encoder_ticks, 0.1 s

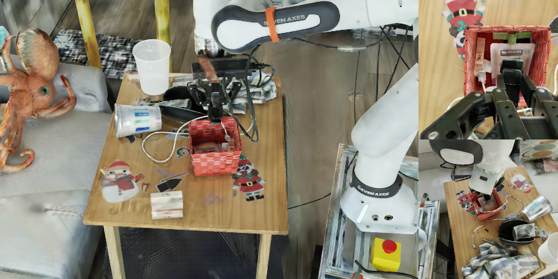R joints -29 -23 30 -129 21 104 61, 430 88 157, -7 18 -98, 92 38 0, 25. Camera 173 1081 1066, 19 -69 -70, -96 -26 0
1722,1789,2394,582,2289,3227,2746,25

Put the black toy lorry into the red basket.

1719,1842,2427,550,2294,3309,2778,0
